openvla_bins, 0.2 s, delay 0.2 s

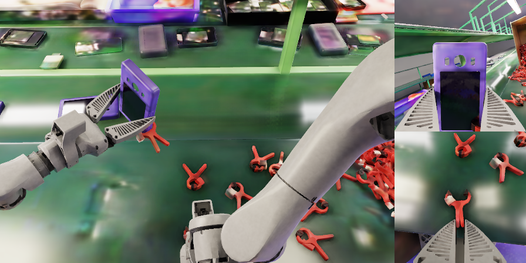R 12 299 791, -4 40 91, 99 -9 8, 17. L -153 -68 817, 69 -54 48, 69 69 -23, 109. Camera 813, 0 -67 -75

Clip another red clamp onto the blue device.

126 106 118 132 119 122 0 128 128 128 128 128 128 148
